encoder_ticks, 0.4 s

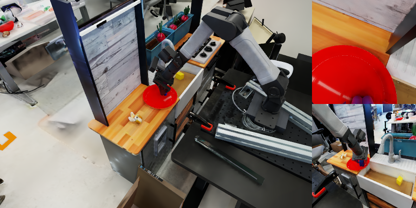R joints -4 143 81 2 -14 -23, 484 -7 133, 49 21 -85, 39 -92 0, 59. Camera 90 680 880, 37 -57 -74, -84 -54 0
2006,3680,2973,2066,1887,1787,59

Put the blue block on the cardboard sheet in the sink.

2005,3681,2971,2062,1888,1791,23
